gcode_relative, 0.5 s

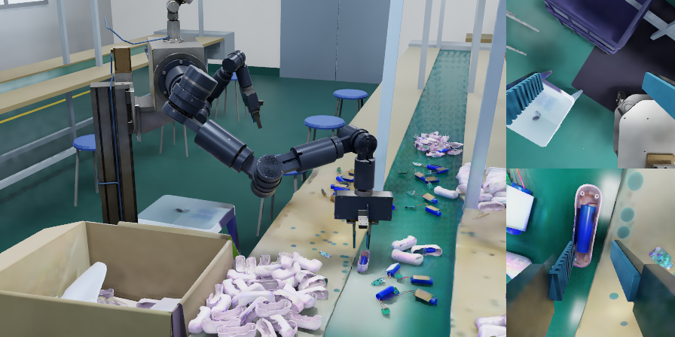R 534 -601 62, 2 0 -100, -94 34 -2, 32. L 463 435 153, 28 2 -96, 1 -100 -2, 91. Base. Camera -112 -2015 852, 21 92 -34, 98 -22 0

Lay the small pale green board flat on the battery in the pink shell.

T1 G91 G1 X-62.2 Y53.8 Z-15.3 A-0.6 B0.5 C40.7 S32.7
